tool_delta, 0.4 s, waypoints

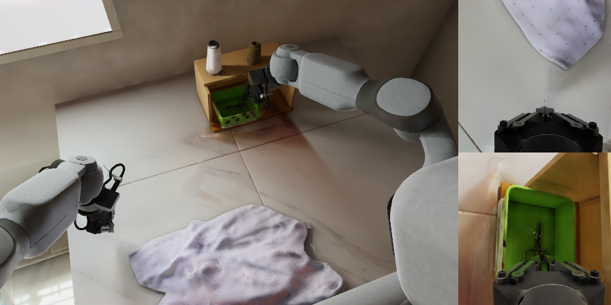R 51 906 822, -34 87 36, -33 -46 82, 10. L -323 923 357, 0 100 0, -29 0 -96, 1. Camera 961, 0 83 56, 100 0 0

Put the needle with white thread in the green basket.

R503501503500500500496 L499497497500500500499
